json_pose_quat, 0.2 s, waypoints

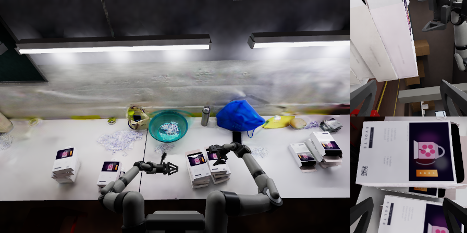R 431 -236 241, -17 61 -77, 97 23 -3, 83. L 385 2 191, -2 -100 -2, -19 -2 98, 75. Camera -90 -18 1289, 65 2 -76, 0 -100 -3
{"right": {"position": [0.431, -0.236, 0.241], "rotation": [0.273, -0.589, -0.734, -0.198], "gripper": 0.083}, "left": {"position": [0.385, 0.002, 0.191], "rotation": [0.697, 0.711, -0.075, 0.057], "gripper": 0.075}}

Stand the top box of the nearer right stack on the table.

{"right": {"position": [0.434, -0.233, 0.245], "rotation": [0.272, -0.585, -0.736, -0.206], "gripper": 0.084}, "left": {"position": [0.396, -0.015, 0.174], "rotation": [0.707, 0.707, -0.006, 0.000], "gripper": 0.076}}
